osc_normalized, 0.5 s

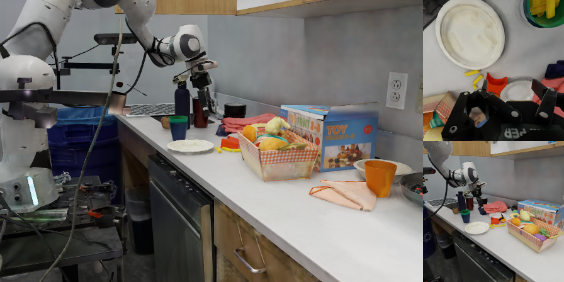R 636 296 120, 19 -12 -97, 47 88 -2, 88. Camera 90 -1118 372, 36 91 -23, 93 -37 0

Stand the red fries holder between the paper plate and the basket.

[0.162, -0.186, -0.187, -0.060, -0.103, -0.223, -1.00]
